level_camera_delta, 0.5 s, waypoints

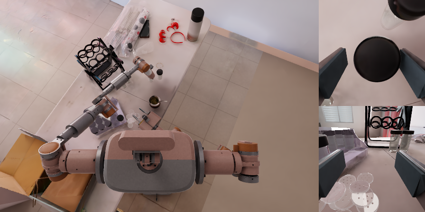R -163 1274 396, -77 5 64, 64 0 77, 60. L -82 1263 690, 21 96 19, 71 -1 -71, 61. Camera 1355, -1 94 33, 100 1 0

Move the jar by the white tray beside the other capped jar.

R500500500500500500499 L492457483499500500499
